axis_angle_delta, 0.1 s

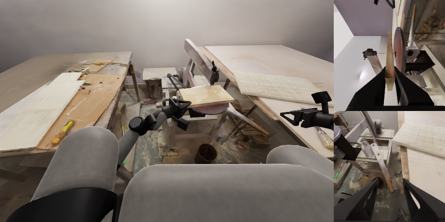R 412 -532 -3, 82 16 -55, 19 -98 0, 59. L 441 -47 32, 46 -89 -2, -1 1 -100, 17. Base. Camera 65 60 377, 69 -1 -72, -1 -100 0

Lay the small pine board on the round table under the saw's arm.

right position: 0.1 0.1 -0.8; rotation: 0.12 0.59 0.80 0.6; gripper: 6.0
left position: 0.1 0.1 -0.4; rotation: -0.40 -0.87 -0.28 0.8; gripper: 0.0
base: 0.0 0.0 0.0
